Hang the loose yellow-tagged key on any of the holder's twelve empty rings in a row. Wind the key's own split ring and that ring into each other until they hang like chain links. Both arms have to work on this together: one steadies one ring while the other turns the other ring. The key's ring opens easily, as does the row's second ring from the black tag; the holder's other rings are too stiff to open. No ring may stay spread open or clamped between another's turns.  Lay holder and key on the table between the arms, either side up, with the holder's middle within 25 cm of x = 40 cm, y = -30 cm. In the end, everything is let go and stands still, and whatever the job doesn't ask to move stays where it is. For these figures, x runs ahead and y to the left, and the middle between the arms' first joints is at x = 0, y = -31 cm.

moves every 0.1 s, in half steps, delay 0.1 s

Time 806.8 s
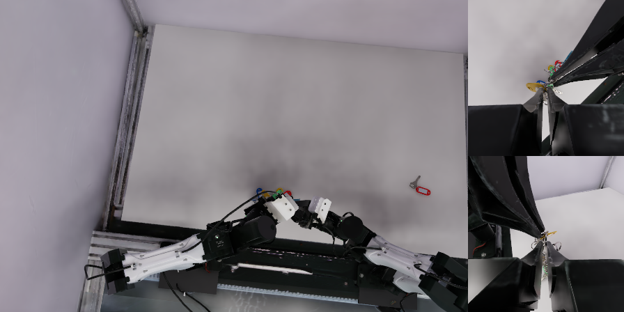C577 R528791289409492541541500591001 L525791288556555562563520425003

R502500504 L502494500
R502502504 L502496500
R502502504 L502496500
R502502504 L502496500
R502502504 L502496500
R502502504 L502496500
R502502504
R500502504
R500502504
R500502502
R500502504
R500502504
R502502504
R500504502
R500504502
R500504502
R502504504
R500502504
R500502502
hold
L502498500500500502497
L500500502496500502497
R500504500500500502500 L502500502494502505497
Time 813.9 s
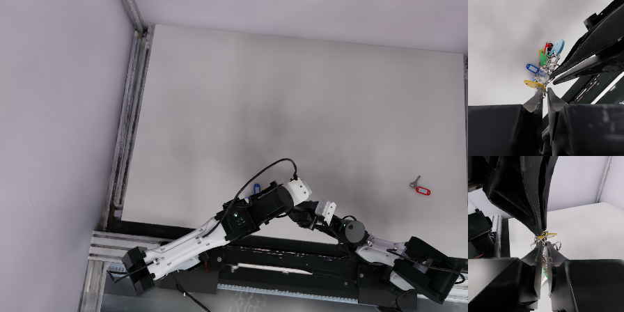C577 R528791289412477541542501591001 L525791289544581539552512416003

L498504498495500509497
L498504498495500509497
L498504498495500509497
L496504498495500509497
L496504498495500509497
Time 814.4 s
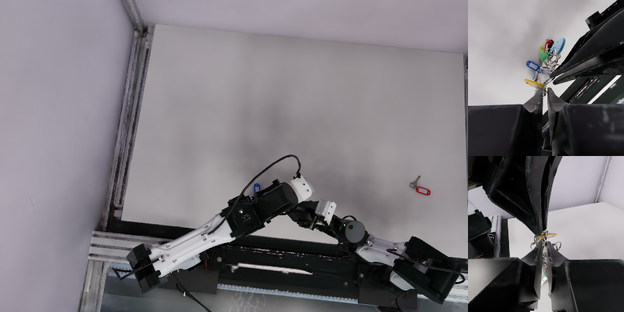C577 R528791289412477542542501591001 L525791289541583537552512416003

L496506498495500509497
L498506498495502509497
L498506498493502509497
L496506498493500509497
L496506498495500511497
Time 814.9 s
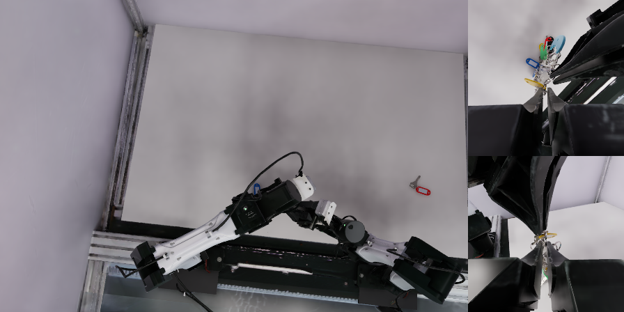C577 R528791289412477542542501591001 L525791289538586535552512415003

L498506498495502511497
L498506498495502511497
L498506496495502511497
L498508498495502509497
L498508498495502509497
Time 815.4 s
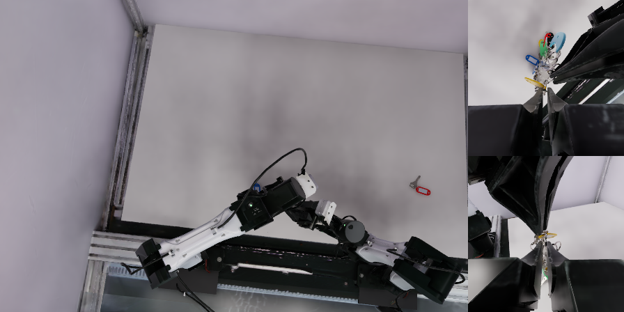C577 R528791289412477542542501591001 L525791289534588532551512415003

L498508498495500509497
L496508498493500511497
L496508498493500511497
L496508498493500511497
L496508498495500509497
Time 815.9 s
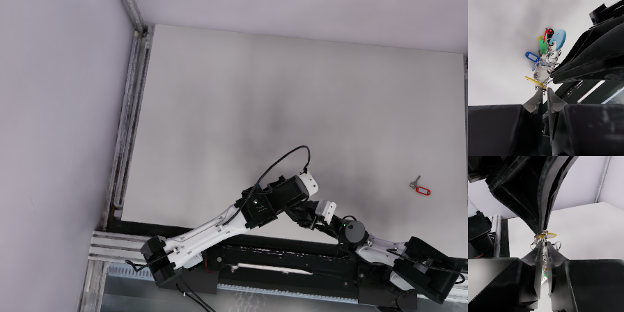C577 R528791289412477542542501591001 L525791289530591530551511415003

L496508498497500506497
L496508498
L496508498
L498508498
L498508498
L498508500
L498508500
L498508500
L498508500497500506497
L498508500497500506497
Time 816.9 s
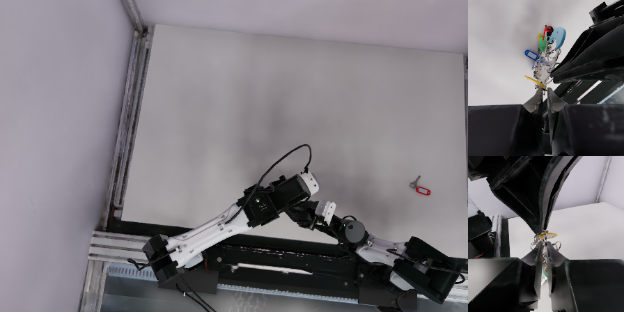C577 R528791289412477541542501591001 L525791289529591529551511415003

L498508500497500508497
L498510500497500506497
R500496502 L500508500497500506497
R502494504 L500504502
R502494504 L500504502497500506497
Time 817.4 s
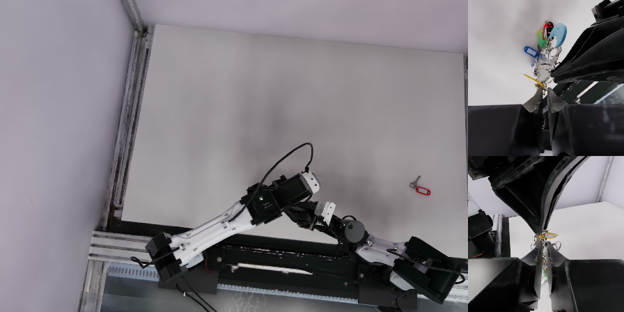C577 R528792289411478540541500591001 L524792289525593527551511415003

R502494504 L500504502497500506497
R502496504 L500504502497500506497
R502496504 L502504502
R502496504 L502504502498500504497
R502494504 L500504504
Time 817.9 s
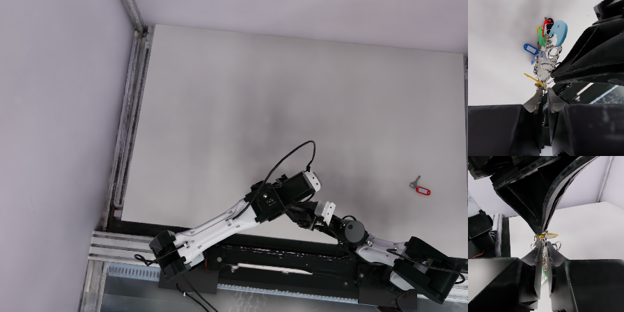C577 R528792289411478540541500591001 L524792289522594525551511414003

R502496504 L500504504498500504497
R502496504 L502504502498500504497
R502496502 L502504502497500506497
R500496502 L500504502497500506497
R500496502
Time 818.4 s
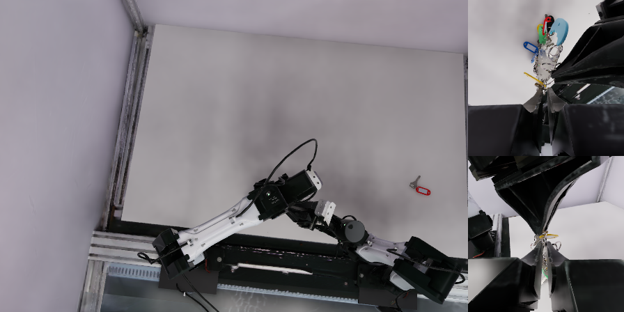C577 R528792289411478540541501591001 L524792289519595523551511415003

R500496502 L500502500498500504497
R502496504 L494500501499500506497
R500496504 L494500501
R500496502 L494500501
R500496502 L494500501
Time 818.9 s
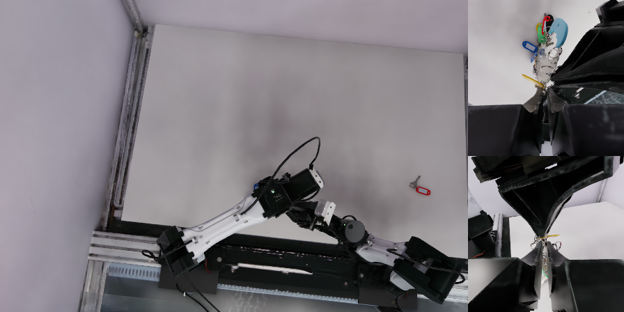C577 R528792289411478540541501591001 L525793289517596522551510414003

R502496504 L496500500
R500496504 L496500500
R500496502 L496500500
R502496502 L496500500
R500496502 L496500500
R500496502 L496500498
R500496502 L496500498
R500496502 L496500498
R500496502 L496500498
R500496502 L496500498
R500496502 L496500498
R500496500 L496500498
L496500498
R500496502 L496500498
L496500498
L496500498
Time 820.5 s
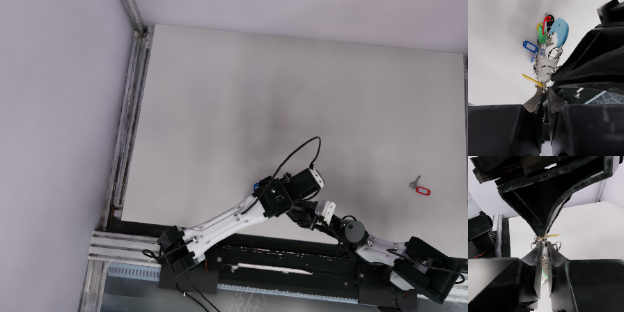C577 R528792289411478541541501591001 L525793289516596522551511415003

R500496500 L496500498
L496500498
L496500498
L496500498
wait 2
R500496500
L498500498500498500497
L498500498502496500497
L498500500502494500497
L498500500502492498497
L498500500504492498497
L500500500504492498497
L500500500504490498497
L500500500504490496497
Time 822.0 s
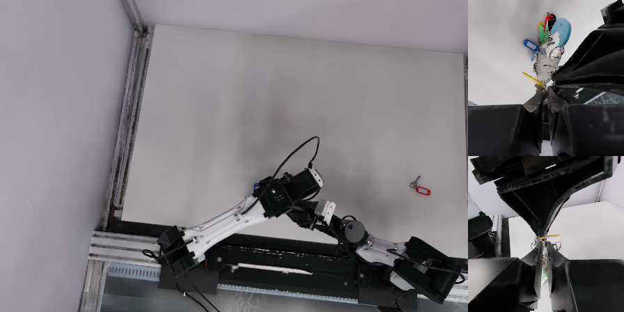C577 R528792289412478541542501591001 L524793290515596523554512417003

L502500500504490496497
L502500500504492496497
L502500500506492495497
L502500500506492495497
L502500500505490493497
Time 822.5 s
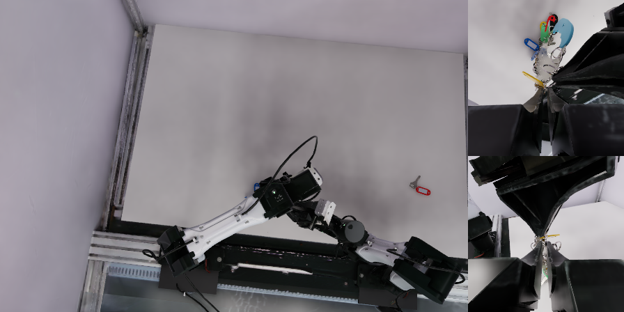C577 R528792289412478541542501591001 L524793290514596525558513419003

L502500500505490493497
L504500500505490493497
L504502500505490493497
L504502500505492493497
L502502502505494493497
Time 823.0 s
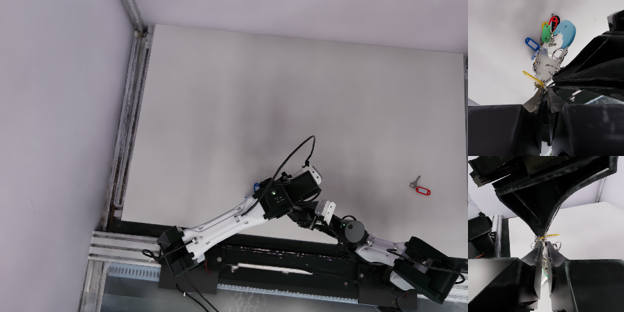C577 R528791289412477541542501591001 L524792290513595527562513423003

L504502502503498494497
L504502502503498494497
L506502499
L506502499
L506502501
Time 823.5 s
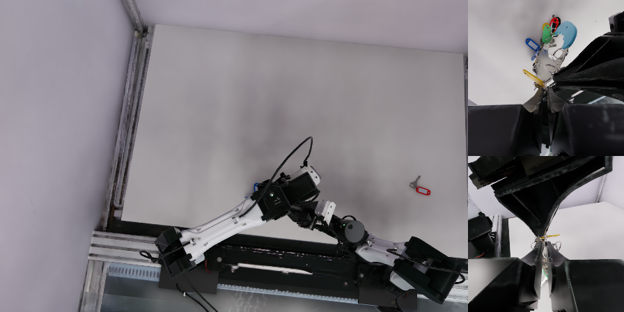C577 R528791289412477541542501591001 L524793290515595529563513424003

L504500502
L504500502
L504500502
L504500502
L504500502
L504500502
L504500502
L504500502
L504500502
L504500502
L504500502
L504500502
L504500502
L504500502
L504500502
L504500502
hold
L504500500
L504500500498502502497
L504502502496504502497
L502502502494506505497
L504500500495508507497
R502496500 L504498500493510507497
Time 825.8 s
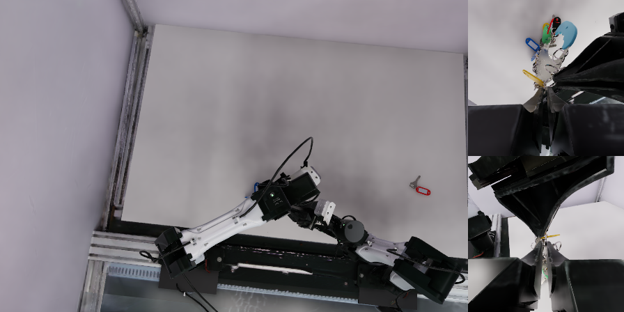C577 R528792289412478541542501591001 L524793290514595528562514423003

R502496500 L504498500492510505497
L504498498490512505497
R502496500 L504498498490510505497
R502496500 L504498498490510505497
R500496498 L504498498490510505497
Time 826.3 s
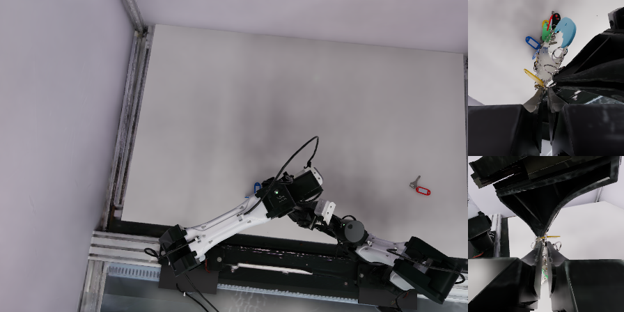C577 R528792289412478541542501591001 L524793290511596526558515420003

R500496498 L504498498488510505497
R500496498 L502498496488510505497
R500496498 L502498496488510505497
R500496498 L502500496488510505497
R500496498 L500500496488510505497
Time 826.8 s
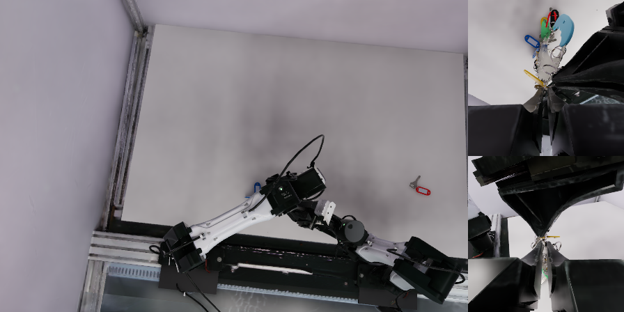C577 R528792290412478541542501591001 L525793290509597522553514416003

R500496498 L500500496488510505497
R500496498 L500500496488510505497
R500496498 L500500496489510507497
R500496498 L500500496489510507497
R500496498 L500500496489510507497
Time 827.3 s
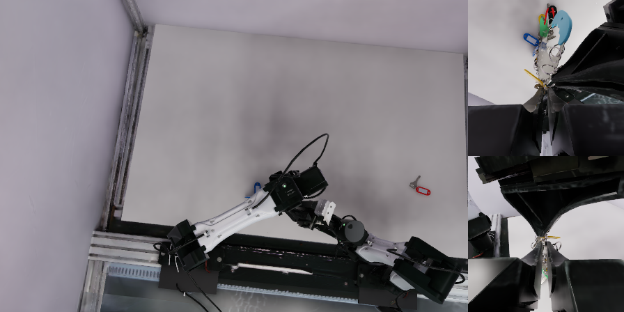C577 R528792290412478541542501591001 L525793290506598518549513414003

R500496498 L500500496489510507497
R500496498 L500500496489510507497
R500496498 L500500496489508507497
R500496498 L500500496489508507497
R500496498 L500500496490506505497
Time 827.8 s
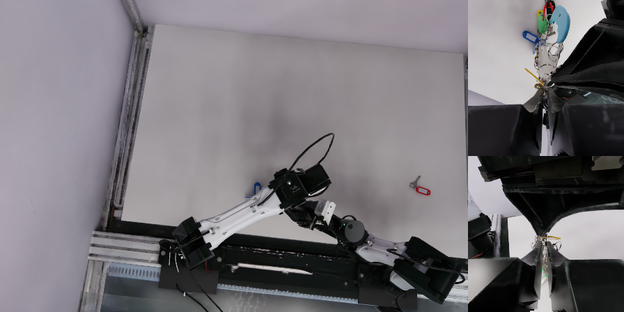C577 R528792290412478541542501591001 L524793290503599515544512411003

R500496498 L500500496492506503497
R500496498 L500500496494504501497
R500496498 L500500496494502501497
L500500498494502501497
R500496500
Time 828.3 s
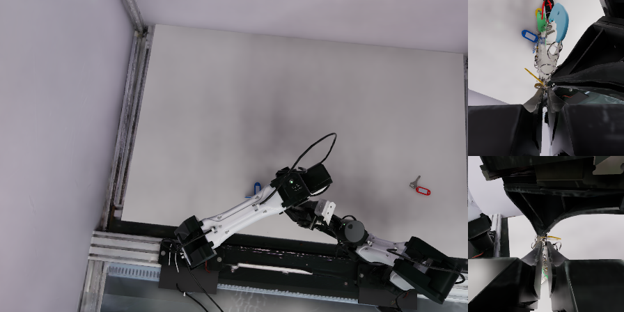C577 R528792289412478541542501591001 L524793290502599513542511410003

R500496500
R500496500
hold
R500496500
R500496500
R500496500
R500496500 L500498500502500502497
R500496500
R500496500
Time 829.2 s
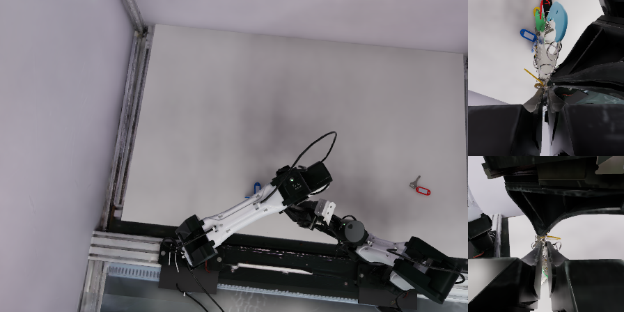C577 R528792289411478541542501591001 L524793290502599512542510410003

L502498500
R500496500 L502498500504500504497
R500496500
R500496500
R500496500 L502498504
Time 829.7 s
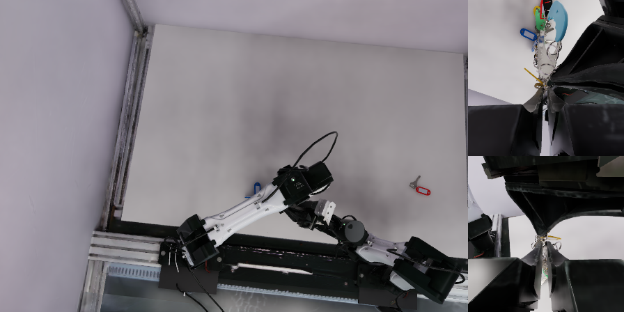C577 R528792289411478541542501591001 L524793290501599512541510410003

R500496500 L502498504
R500496500 L502498504504498504497
R500496500
R500496500
R500496500
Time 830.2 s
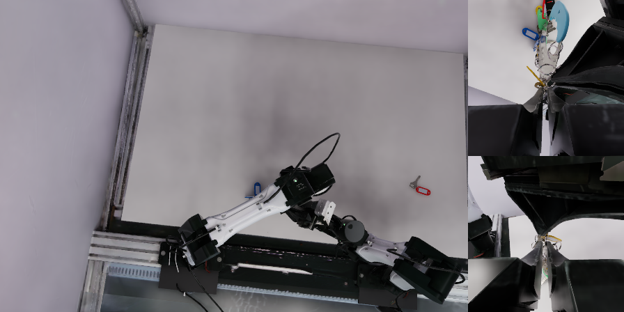C577 R528792289411478541542501591001 L525793290499599514541513410003

R502496500
R500496500
R500496500
R500496500
R502496500
R500496500
L500500502504500500497
R502496500
R500496500 L500500500504500502497
R502496500 L500502500504500502497
R500496500 L498502500506500501497
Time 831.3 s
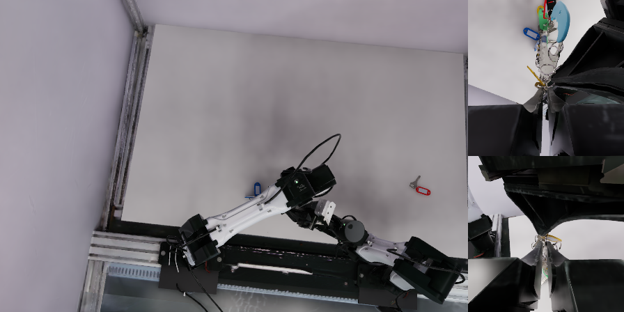C577 R528792289411478541542501591001 L525793290498599515542514410003

R500496500
R502496500 L498502500504500504497
R502496500 L498502500
R500496500 L498504498504500504497
R500496500 L496504500
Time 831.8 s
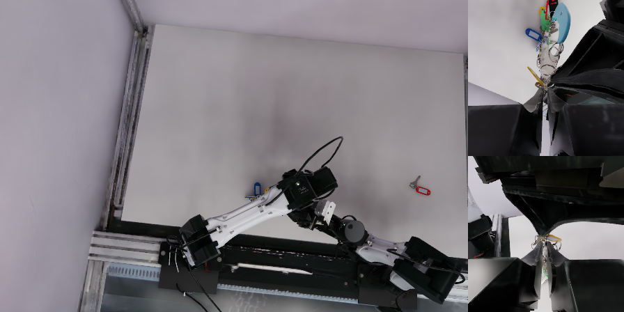C577 R528792289411478541542501591001 L525792290497598518541517410003

R500496500 L496504500504500504497
R500496500 L496504500504500504497
R500496500 L496504498
R500496500 L496504498504500504497
R500496500 L496504498
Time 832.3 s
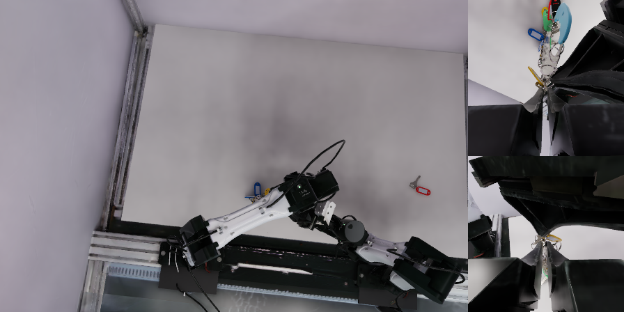C577 R528792289411478541542501591001 L525792290496598521540520411003

R500496500 L496504498
R500496500 L496504498
R500496500 L496504498
R500496500 L496504498
R502496500 L496504498
R500496500 L496504498
R500496500 L496504498
R500496500 L496504498
R500496500 L496504498
R500496500 L496502498
R500496500 L498502498
R500496500
R500496500
R500496500 L498500498
R502496500 L500500498
R500496500 L500498498
R500496500 L500498498500498502497
R500496500
R502496500 L500496498
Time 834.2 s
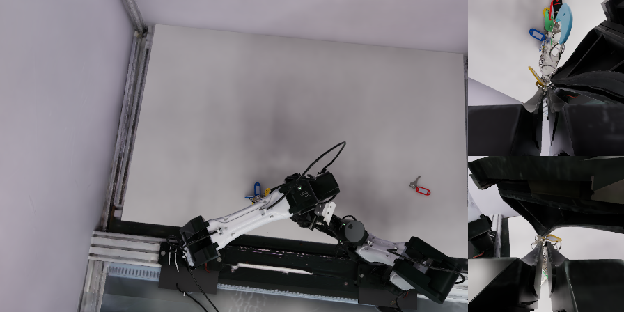C577 R528792289411478541542501591001 L525792290496597523541522412003

R500496500 L500496498
R500496500 L502496498
R500496500 L502494498
R502496500 L502494498
R502496500 L502494498
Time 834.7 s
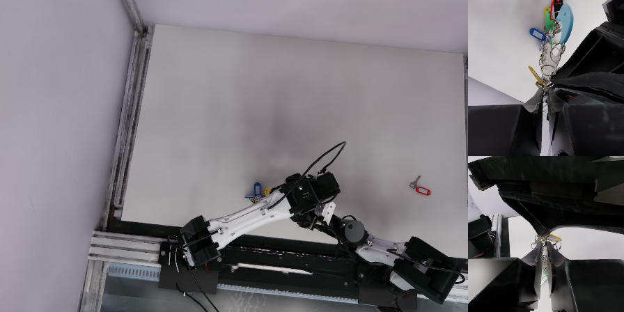C577 R528792289411478541542501591001 L525792290495597523541523412003

L502494500
R500496500 L502494498
R500496500 L502494498
L500494498
R500496500 L500496498
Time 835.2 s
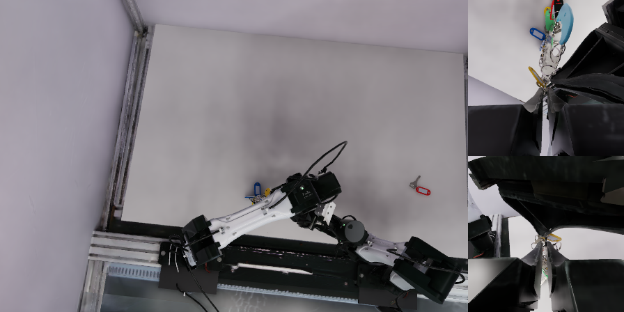C577 R528792289411478541542501591001 L526792290495597523542523412003

R502496502 L496496498
R502496504 L496498498
R502498504 L496498496
R502498504 L496498496
R502498504 L496498496
R502498504 L496498496
R502498504 L496498498
R502498504 L496498498
R502498504 L496498496
R502498502 L496500496
L496500496
L496500496
L496500498
L496500498
L496500498
L496500498
L496500498
L496500498
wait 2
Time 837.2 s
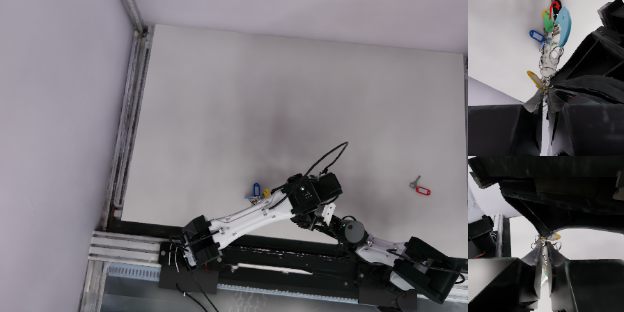C577 R528792289411477540541501591001 L526792289495597522541523412003

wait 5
L500498500502498498497
hold
L500498500504498496497
L500496500503498494497
L500496500503496494497
L500498500503496492497
L504500502503496492497
L504502502503496492497
L506500501505496491497
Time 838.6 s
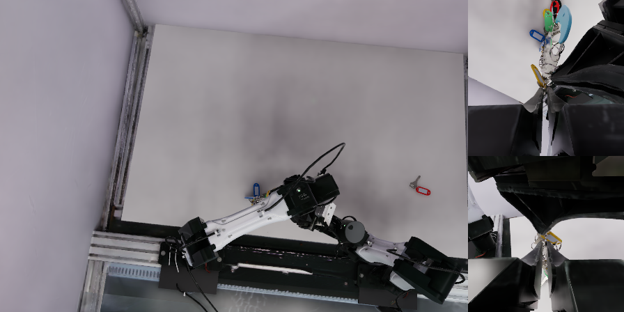C577 R528791289411477540541501591001 L525791289497597523542522412003

L506502501505496489497
L506502503505496489497
L506502503505496489497
L506502503505496489497
L506502503505496489497
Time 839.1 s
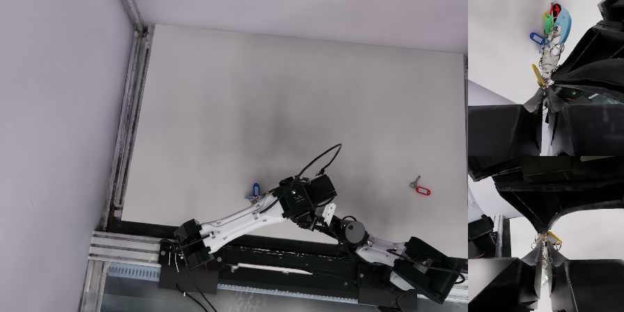C577 R528791289411477540541501591001 L525791289501597525543522412003

L506502503505494489497
L506502503503494490497
L506502503503496490497
L506502503503496490497
L506502503505496487497
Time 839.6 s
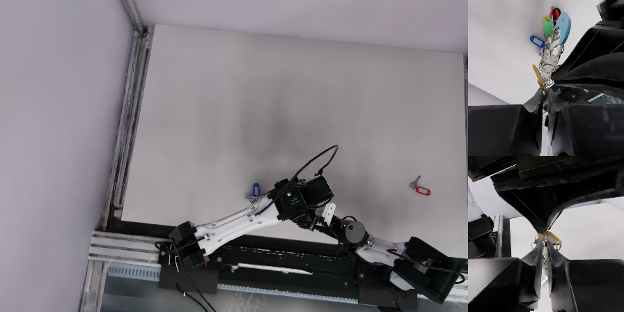C577 R528791289411477540541501591001 L525791289505596527544522413003

L506502503503496488497
L506502503503496488497
L506502503503494490497
L506502503503496490497
L508502503503496490497
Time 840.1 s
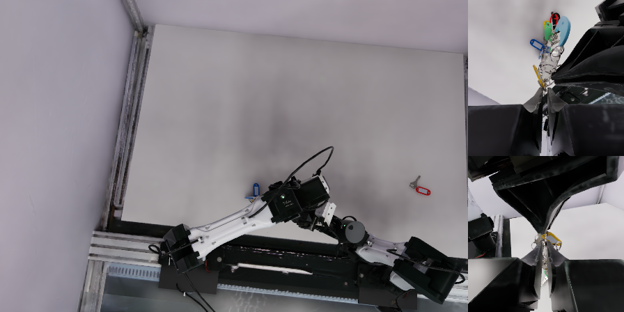C577 R528791289411477540541501591001 L525790289510595529545522413003

L506502503503496490497
L506502503503496490497
L506502503503494488497
L506502503503494488497
L506502503503494488497
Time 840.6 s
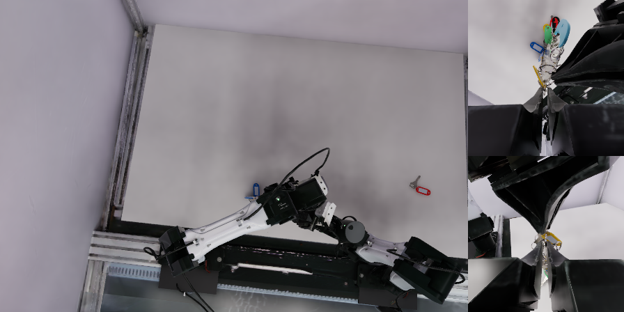C577 R528791289411477540541501591001 L525790289514594531546521414003

L508502503503496490497
L508502503503496490497
L508502503503496490497
L506504503503496488497
L506502503503496488497
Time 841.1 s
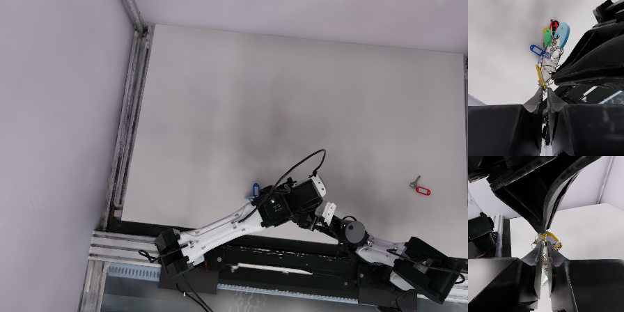C577 R528791289411477540541501591001 L525790289518593532547521414003

L508504503503494488497
L508502503503494490497
L509504505503494490497
L509504505503496490497
L509504505503496490497
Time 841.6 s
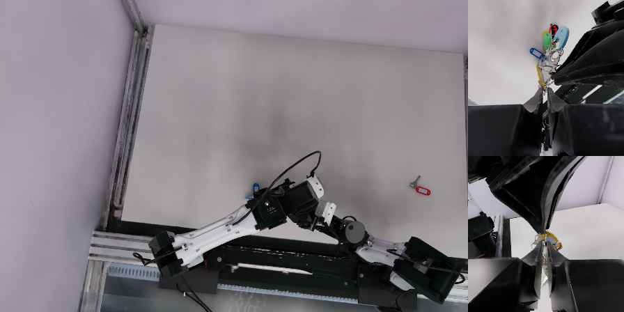C577 R528791288411477540541501591001 L525790289522592534548520415003

L509504505503496490497
L509504505503496492497
L509504505501496492497
L509504505501496494497
L509504505502496496497
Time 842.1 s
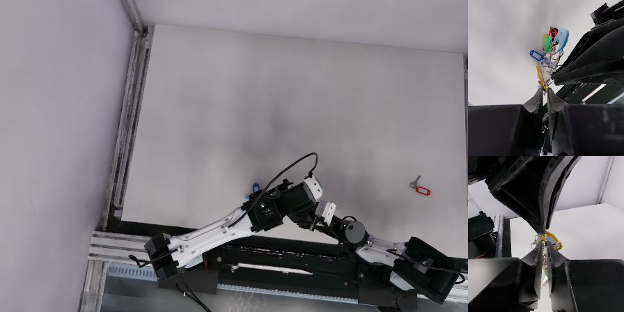C577 R528791288411477540541501591001 L525790289525590535549520415003

L509504505500496496497
L509504505
L508502503
L506502501
L506502501
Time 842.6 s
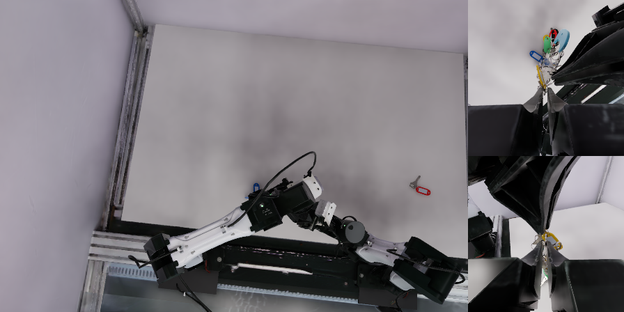C577 R528791289412477541541501591001 L525790289525590536551519416003

L506502501
L506502501
L506502501
L506502501
L506502501
L506502501
L506502499
L504502500
L504500500
L504500500
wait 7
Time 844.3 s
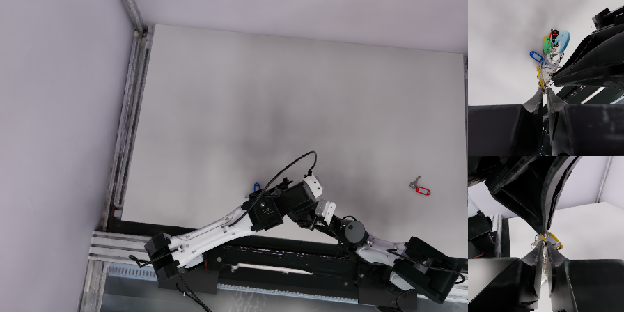C577 R528792289412477541542501591001 L526791290525590536551519416003

hold
hold
hold
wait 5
L492500499
L492500499
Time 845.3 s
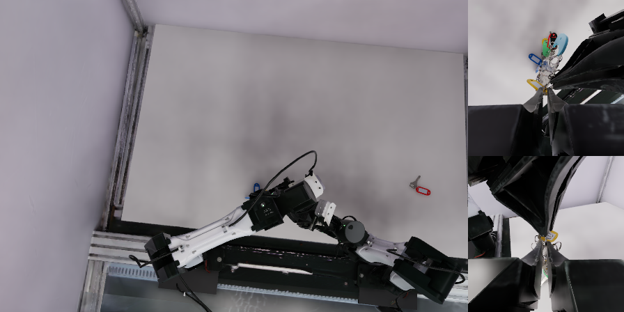C577 R528792289411477540541501591001 L527791290527589536552518416003

L494500499
L494500499502500502497
L492500499
L492500499504500500497
L492500499506500497497
L492498499508500497497
L492494501508500495497
L492492501510500495497
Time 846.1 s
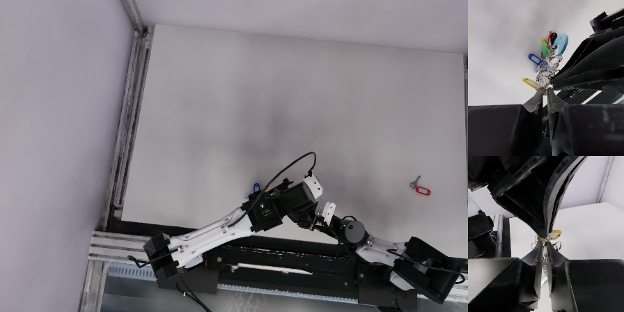C577 R528792289411477540541501591001 L527791290528589537551518416003

L492492501509498493497
L492492503510500495497
L494492503510498495497
L496494504510498495497
L496496504510498495497
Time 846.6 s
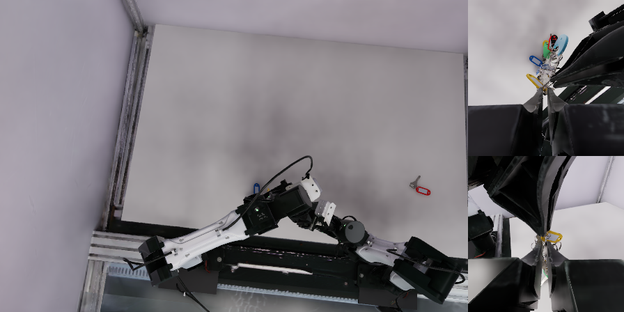C577 R528792289411477540541501591001 L526791289531587539552520417003

L496494504508498495497
L494494505508498495497
L496494504510498495497
L496494504510498495497
L496494504510498495497
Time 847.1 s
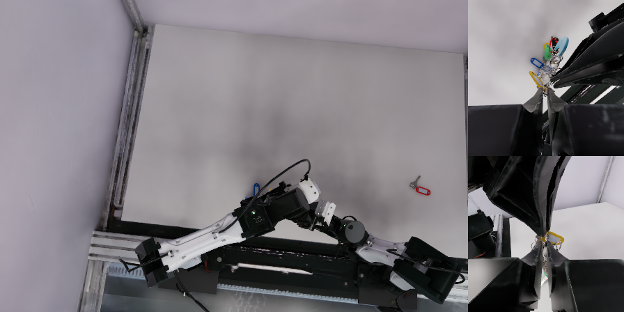C577 R528792289411477540541501591001 L526791289533585542552521417003

L496494504508498495497
L498498504508500495497
L498498504508500495497
L498498504506498497497
L498498504
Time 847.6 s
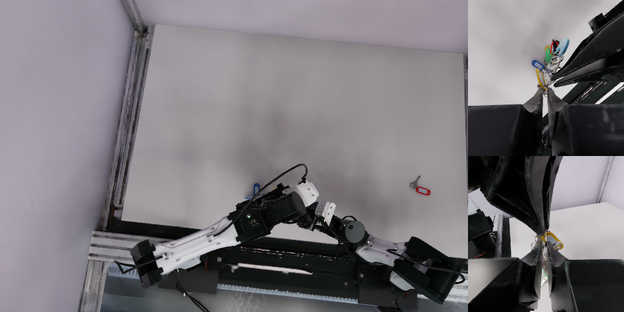C577 R528791289411477540541501591001 L526790289536582545553522418003

L498498504
L498498504
L498498504
L498498504
hold
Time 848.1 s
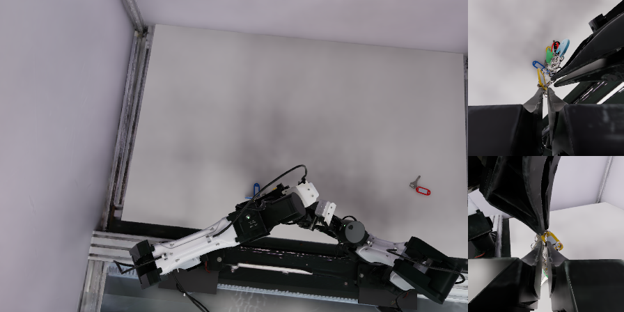C577 R528791289411477540541501591001 L526790289536581546553523418003

hold
hold
hold
hold
hold
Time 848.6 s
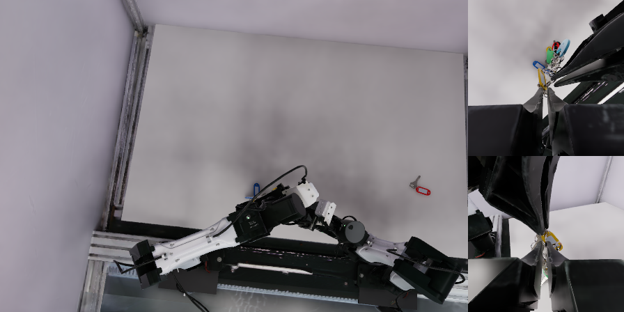C577 R528791289412477541542501591001 L526790289536581546553523418003

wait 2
L500500500500502498497
L500500500502502496497
L500500498503504494497
L500500498503504494497
L502498498503504494497
L502500500504504496497
L504500500506504495497
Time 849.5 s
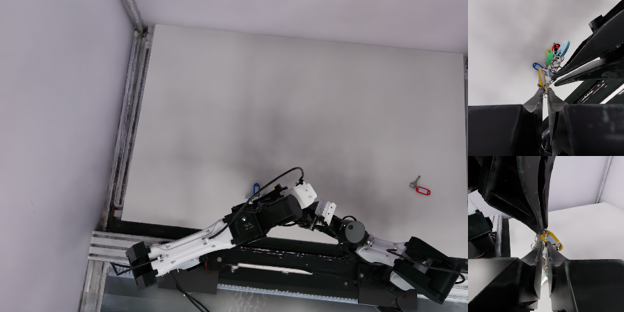C577 R528791289412477541542501591001 L525790289539579548554522419003

L504500500506506495497
L502500500506506495497
L502500502506506495497
L502498500506506495497
L504498500506506495497
